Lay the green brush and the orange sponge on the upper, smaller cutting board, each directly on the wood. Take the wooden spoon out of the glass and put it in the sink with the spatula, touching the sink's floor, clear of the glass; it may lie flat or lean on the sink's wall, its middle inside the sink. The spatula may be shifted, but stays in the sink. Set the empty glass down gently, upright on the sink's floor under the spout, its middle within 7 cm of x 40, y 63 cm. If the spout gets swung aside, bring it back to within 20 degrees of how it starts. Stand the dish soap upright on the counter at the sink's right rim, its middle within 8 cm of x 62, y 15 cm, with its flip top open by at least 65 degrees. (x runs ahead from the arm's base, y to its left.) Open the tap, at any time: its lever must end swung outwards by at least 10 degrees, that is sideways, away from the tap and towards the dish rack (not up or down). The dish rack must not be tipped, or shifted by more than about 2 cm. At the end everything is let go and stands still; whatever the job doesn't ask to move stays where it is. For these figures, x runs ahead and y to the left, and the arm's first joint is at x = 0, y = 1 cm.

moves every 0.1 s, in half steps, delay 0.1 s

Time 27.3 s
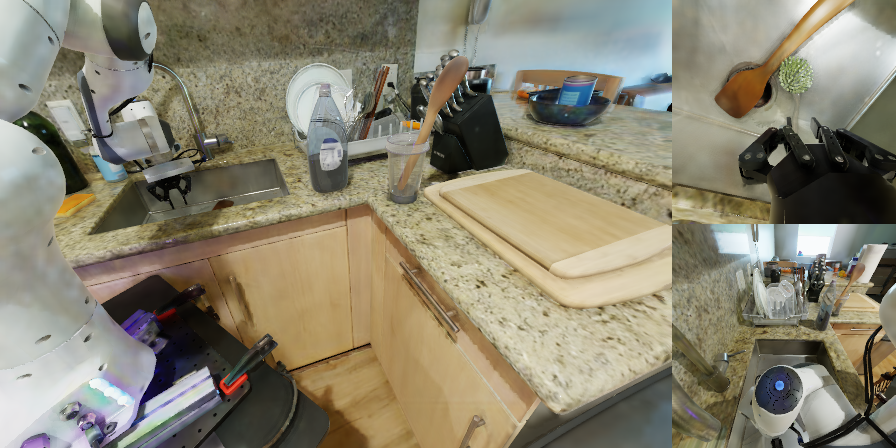C533 R351613468494599508422501438040e404482378

R506506499506502497500
R508504499507502495500
R510502501507502495500
R508502501506502497500
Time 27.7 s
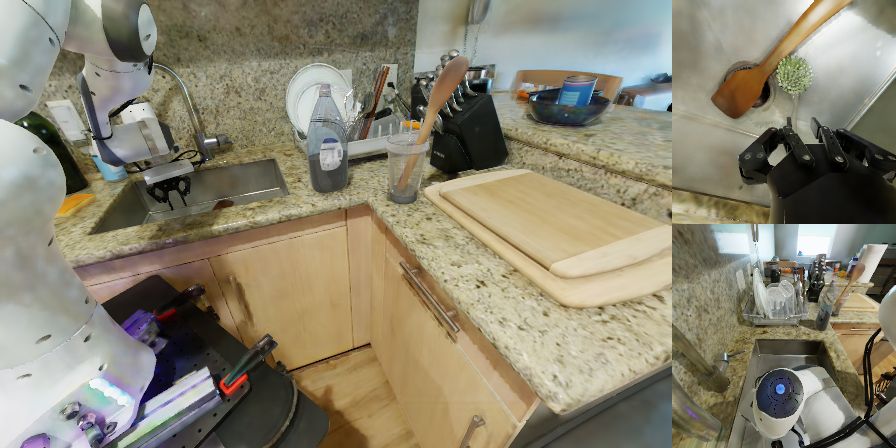C533 R351614468494599509422501437040e404482379

R508500501506504497500
R508500499504502496500
R506498497
R504494496
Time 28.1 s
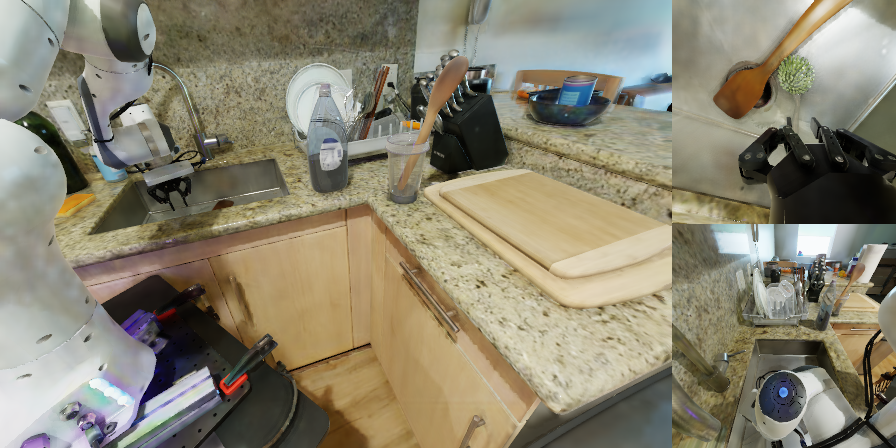C533 R351615468496599511421503438040e403482379

R502492496
R504492498
R502494498
R502496498
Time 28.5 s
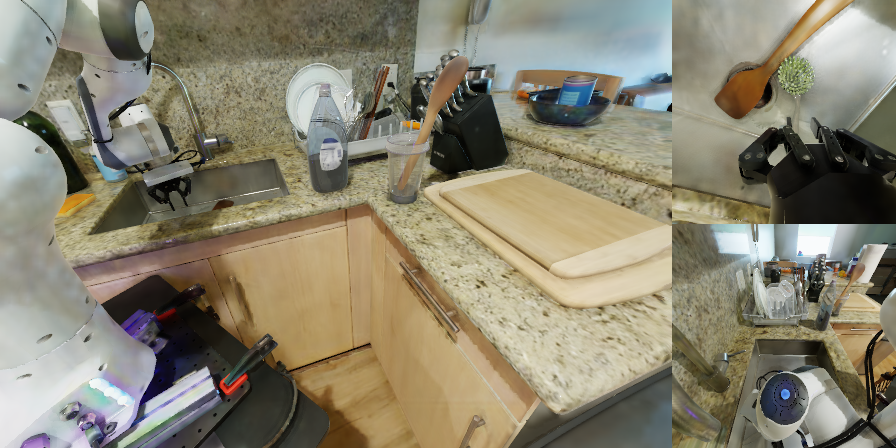C533 R352614468496599511421504438040e403482378

hold
hold
hold
hold
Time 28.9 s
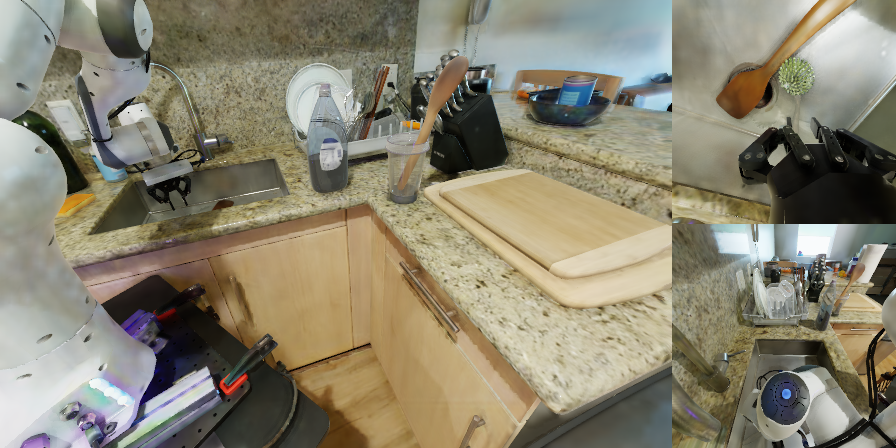C533 R352614468497599511422504438040e403482378

R500528502500498500500
R498554504500496500500
R495568506500494502500
R491574509500494502500
R488570517502494504500
R487564525
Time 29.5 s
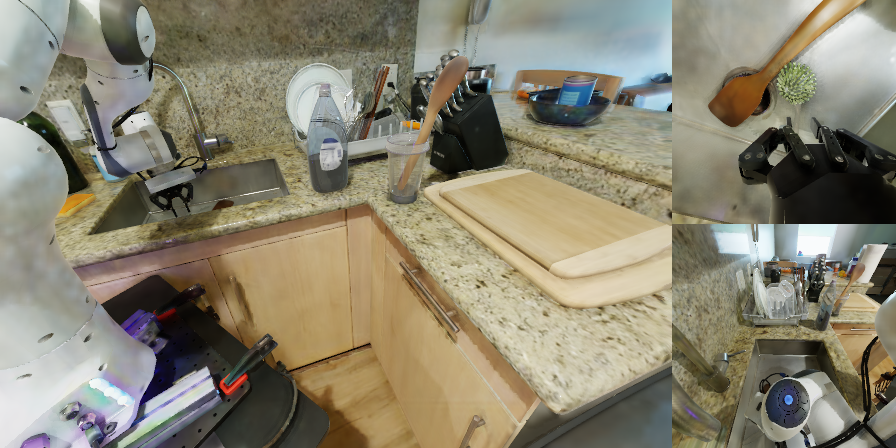C533 R353622465497599510423504437040e402485380

R487546527502496502490
R489532527502498502490
R489520527502498502493
R491514525
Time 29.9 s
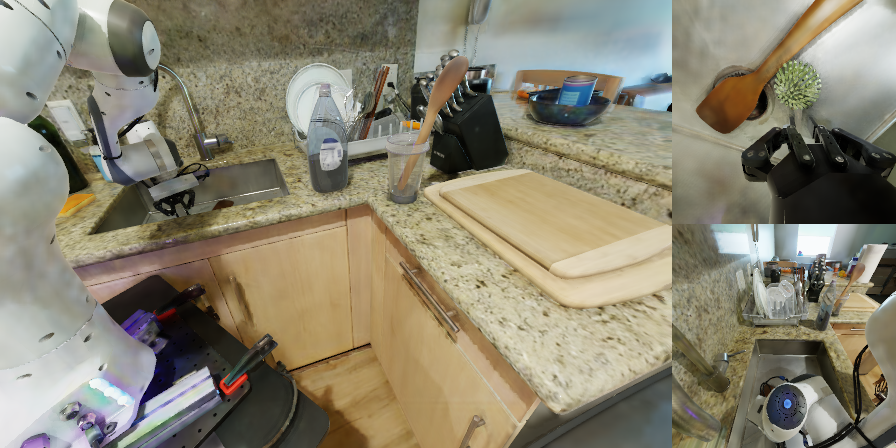C533 R352626466497599510423504436030e401489381

R492514521
R492516519
R492516515
R495512511
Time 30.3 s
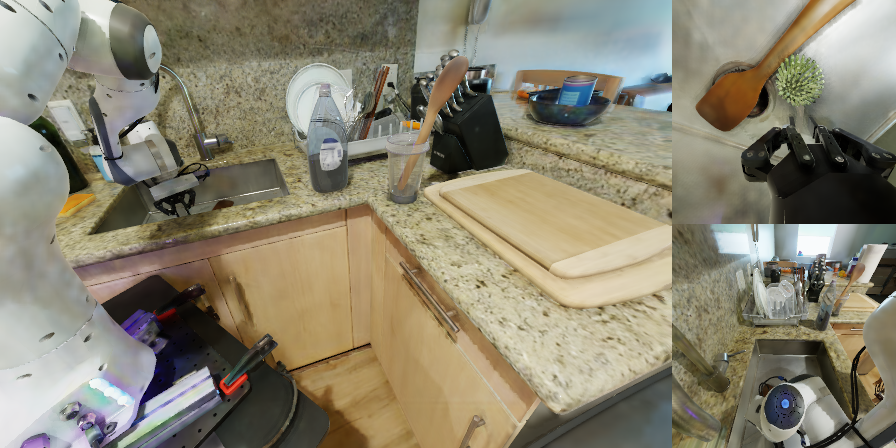C533 R352627468496599511423504436031e401490382

R497506508
hold
R500502498498498500470
R501502494498500500470
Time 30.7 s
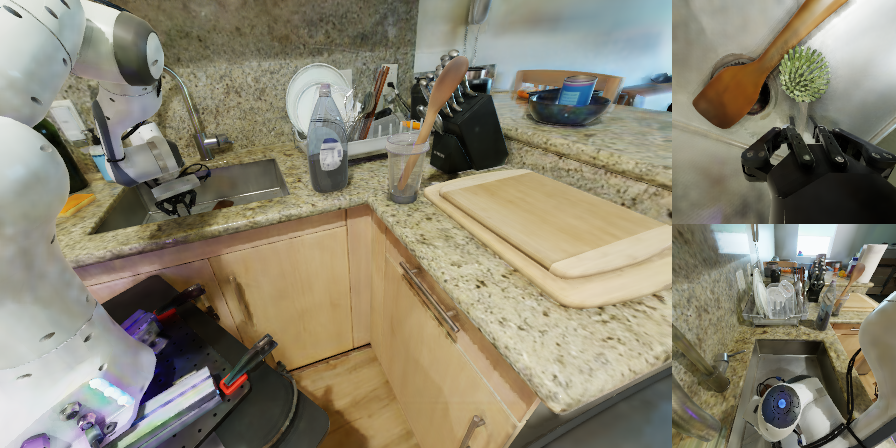C533 R351627470496599512424504436028e401492382

R501502492498500500473
R501502492498500500482
R503502492498500500491
R503502492498500500495
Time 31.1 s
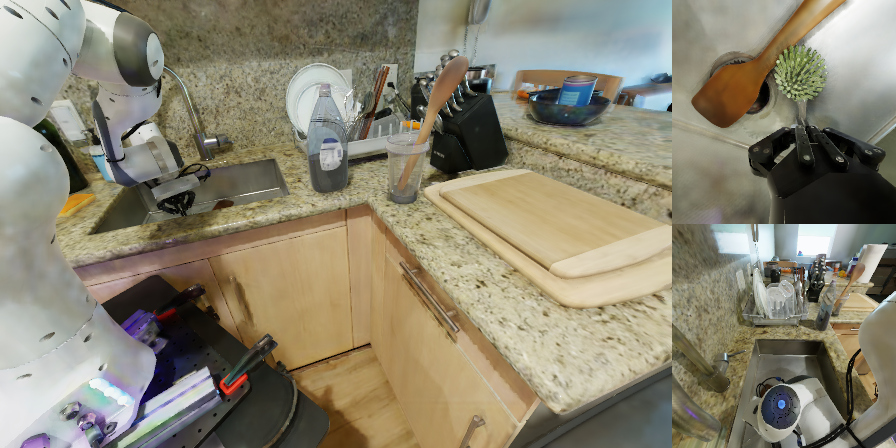C533 R351627470496599512424504435006e401492382

R503502492498500500495
R503502492498500500495
R503502492
R503502492
R503502492
R503502492
R503478492
R503456492
R503432490
R505410492
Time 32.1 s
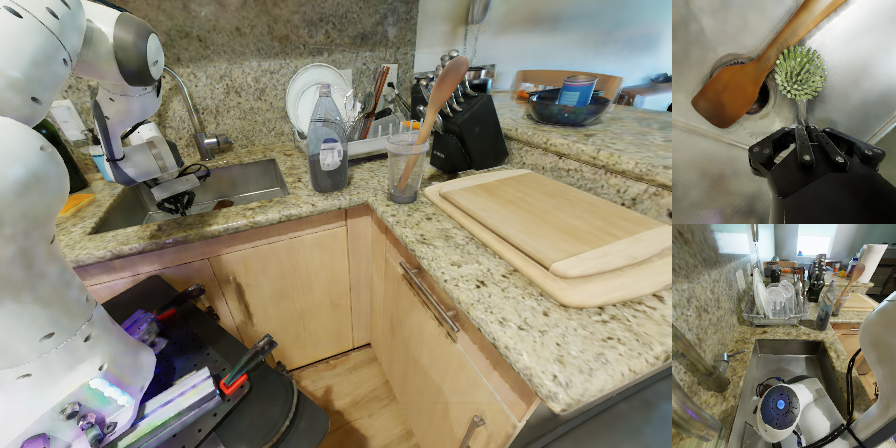C533 R351626469496599511424504435006e401491382

R505394492
R508388487
R506412483
R506438479
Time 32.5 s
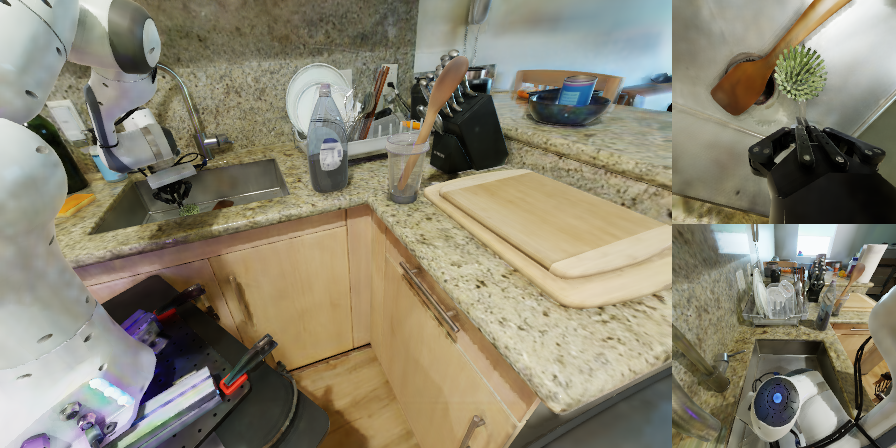C533 R351615471497599512424505435006e403486380

R504462478
R502474478
R502476482
R502474484
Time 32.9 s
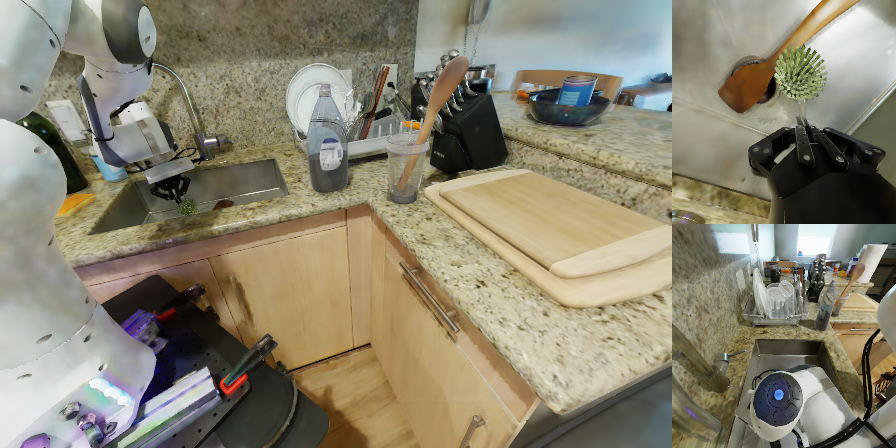C533 R351613470497599511424505435006e403482379

R501474490
R501478492
R500488496
hold
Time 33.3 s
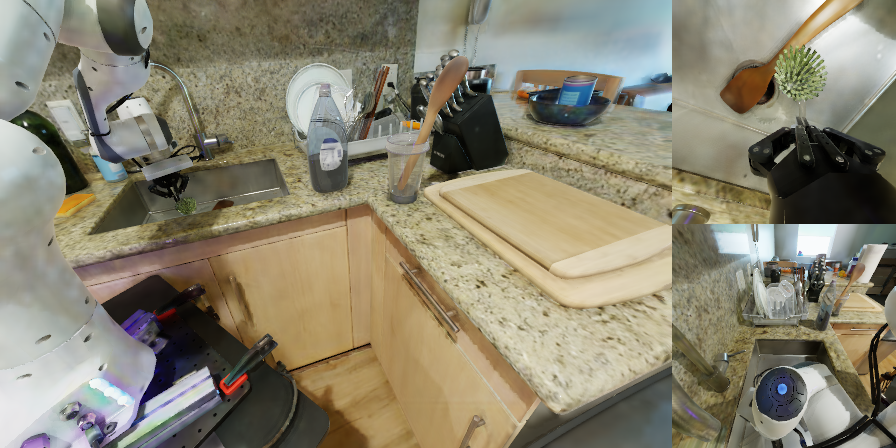C533 R352610468496599511424504435006e404480377

R498504502
R498506504
R497506506
R497504506
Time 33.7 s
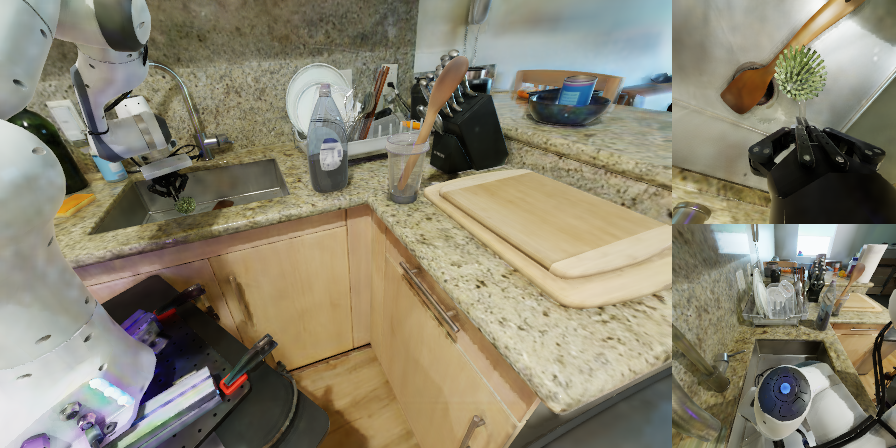C533 R352610467496599511424504435006e404479377

R497504506
R497504506
R497506506
R498506504
R498506504
R499504506
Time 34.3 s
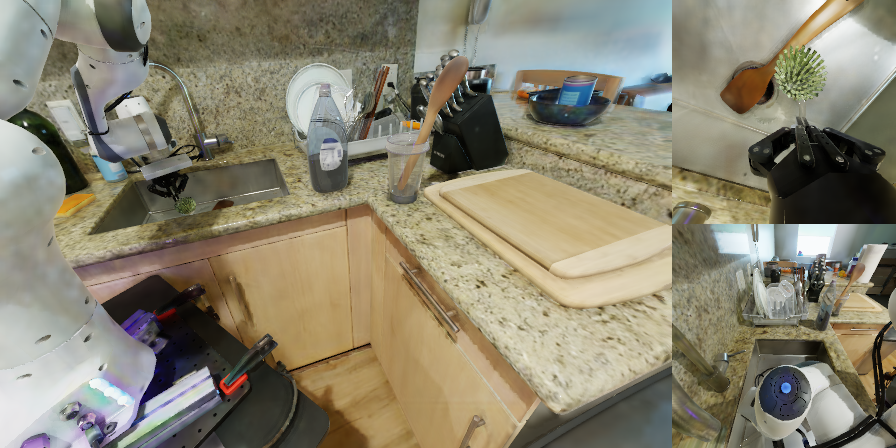C533 R352610468496599511424504435006e404479377

R499502506
R499500506
R499500506
R499500506
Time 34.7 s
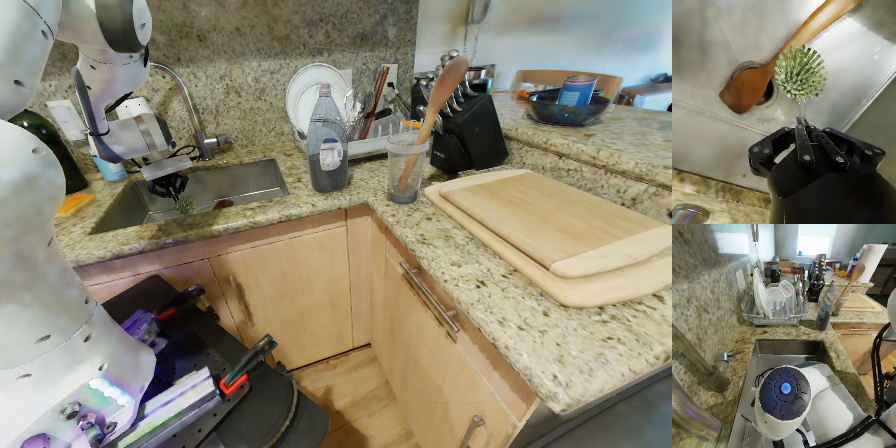C533 R351610468495599511424504435006e404479377

R500500504
hold
hold
hold
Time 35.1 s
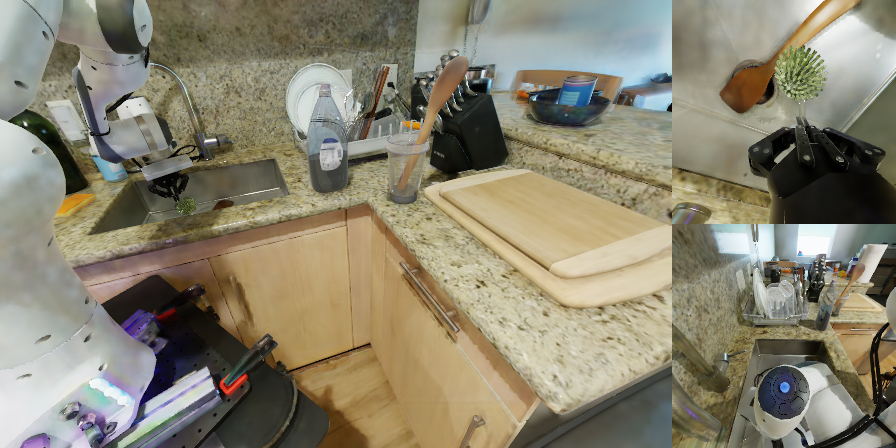C533 R351610468495599511424504436006e405479377

hold
R523472474496496500495
R548444449490492501495
R571418421486490500495
R590396399482488500495
R575414410486492498495
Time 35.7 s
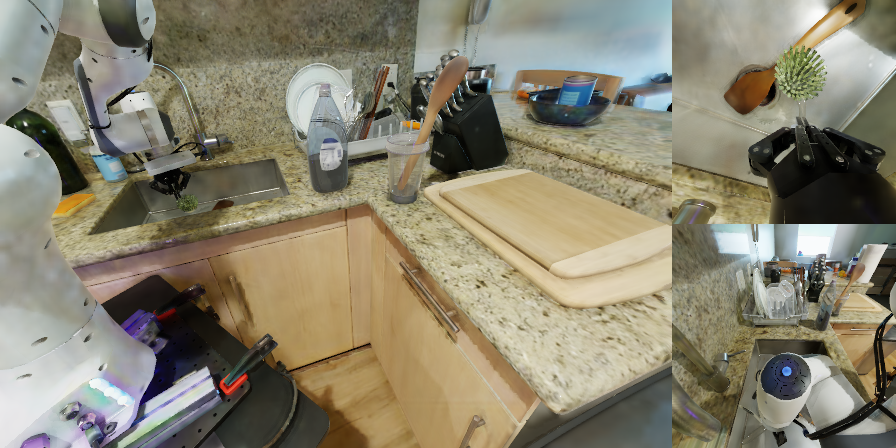C533 R357604465493600507426499432006e409475374

R578418398486492496495
R579424388484490496495
R581430384484490496495
R589434391486492496495
